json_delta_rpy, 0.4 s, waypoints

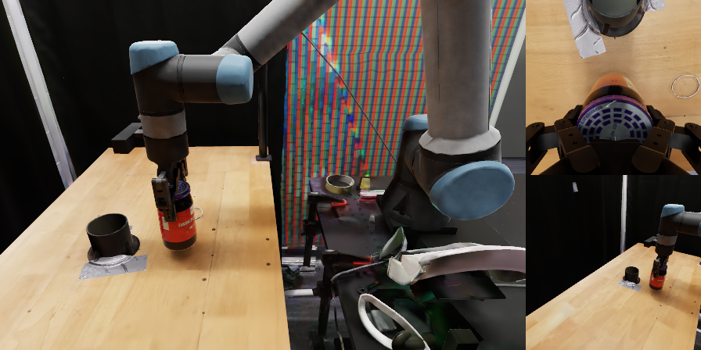R 523 108 117, 0 0 -100, 0 -100 0, 68. Camera 329 656 471, 3 -89 -46, -100 -4 0

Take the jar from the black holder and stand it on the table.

{"arm": {"position": {"x": 1.1, "y": -0.7, "z": -21.5}, "rotation": {"roll": -0.2, "pitch": -0.3, "yaw": 0.0}, "grip": 0.34}}
